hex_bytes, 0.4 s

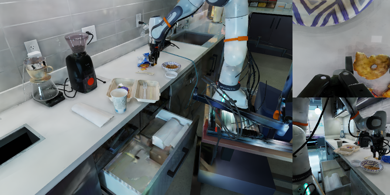R 61 586 1353, 0 100 1, -53 0 -85, 44. Camera 630, 0 56 83, 100 0 0

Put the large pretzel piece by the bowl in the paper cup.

8D7C276908008008007D0
